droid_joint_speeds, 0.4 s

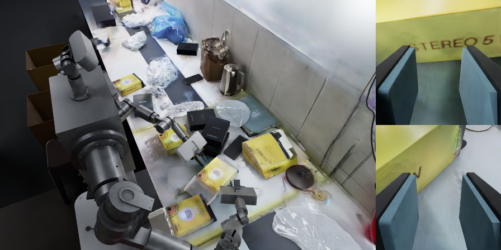R joints 152 -55 -29 66 30 20 -141, 501 -239 47, 39 70 -59, 87 -49 1, 24. L joints -102 -105 148 -68 -8 37 19, 428 -56 43, 35 -69 -64, -93 -33 -15, 25. Camera 57 -671 1106, 28 61 -74, 91 -42 -1

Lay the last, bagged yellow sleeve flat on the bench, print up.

[-0.82, -0.04, 1.56, 1.06, -0.52, -1.77, 0.02, 0.70, 0.05, 0.66, 0.03, -1.07, -0.38, 0.45, 0.04, 0.71]
